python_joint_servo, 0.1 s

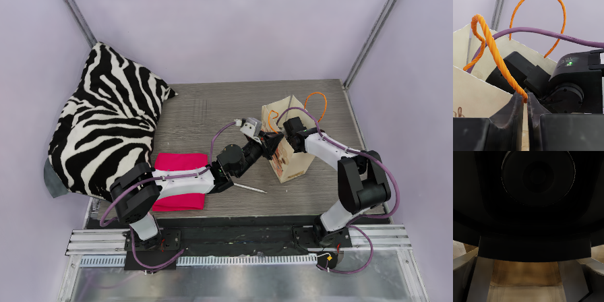R joints 16 92 55 -39 0 -5, 275 -224 40, 23 9 -97, 37 -93 1, 62. L joints -63 96 57 51 -16 -18, 266 -142 288, 67 -72 19, -72 -59 36, 4. Camera -170 9 952, 50 2 -87, -1 -100 -3
right.servo_j([0.285, 1.597, 0.959, -0.680, -0.008, -0.089])
right.gripper.move(0.062)
left.servo_j([-1.106, 1.682, 0.996, 0.888, -0.288, -0.311])
left.gripper.move(0.004)

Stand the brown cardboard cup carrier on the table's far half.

right.servo_j([0.284, 1.568, 1.017, -0.768, -0.016, -0.088])
right.gripper.move(0.087)
left.servo_j([-1.106, 1.682, 0.996, 0.888, -0.289, -0.313])
left.gripper.move(0.000)
